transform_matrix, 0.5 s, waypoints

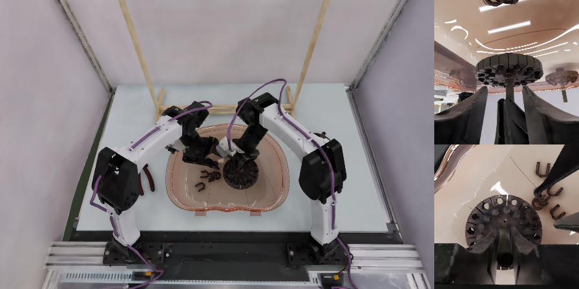R 253 -44 165, -46 50 -74, 75 66 -2, 15. L 278 27 152, -9 -36 -93, 95 -30 2, 43. Camera -160 -7 976, 52 3 -85, 1 -100 -4
right matrix: -0.479 0.750 -0.456 0.253 0.561 0.661 0.498 -0.044 0.675 -0.017 -0.738 0.165; gripper: 0.015
left matrix: 0.285 0.954 -0.091 0.278 0.886 -0.298 -0.356 0.027 -0.367 0.020 -0.930 0.152; gripper: 0.043

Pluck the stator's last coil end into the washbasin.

right matrix: -0.472 0.750 -0.463 0.249 0.564 0.661 0.496 -0.046 0.678 -0.027 -0.735 0.167; gripper: 0.000
left matrix: 0.268 0.957 -0.110 0.280 0.897 -0.289 -0.335 0.021 -0.352 -0.009 -0.936 0.145
